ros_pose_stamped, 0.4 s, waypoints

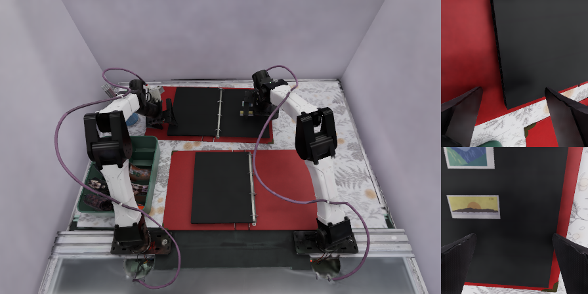R 519 -125 32, 43 4 -90, -8 -99 -8, 92. L 480 269 36, 36 -42 -83, -10 -91 41, 80. Camera -128 21 852, 52 2 -86, 0 -100 -2
right_pose: {position: {x: 0.5186, y: -0.1254, z: 0.0325}, orientation: {x: -0.974, y: 0.046, z: -0.217, w: 0.032}}
right_gripper: {position: 0.0924}
left_pose: {position: {x: 0.4801, y: 0.2686, z: 0.0361}, orientation: {x: 0.957, y: -0.011, z: 0.191, w: 0.217}}
left_gripper: {position: 0.0796}

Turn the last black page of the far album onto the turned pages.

right_pose: {position: {x: 0.5234, y: -0.1146, z: 0.0772}, orientation: {x: -0.961, y: 0.060, z: -0.255, w: 0.085}}
right_gripper: {position: 0.0921}
left_pose: {position: {x: 0.4599, y: 0.2579, z: 0.0169}, orientation: {x: 0.962, y: -0.003, z: 0.148, w: 0.229}}
left_gripper: {position: 0.0803}
